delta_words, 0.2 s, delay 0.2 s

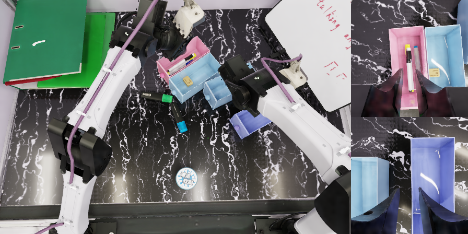R 250 655 244, 62 70 36, 47 4 -88, 27. L 19 625 400, 65 63 43, 52 3 -85, 17. Camera 762, -1 96 27, 100 1 0

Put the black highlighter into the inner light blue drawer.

R right 1 up 1 near 2 tipright 2 L left 59 down 3 near 76 cw 28 tipright 1 open 33
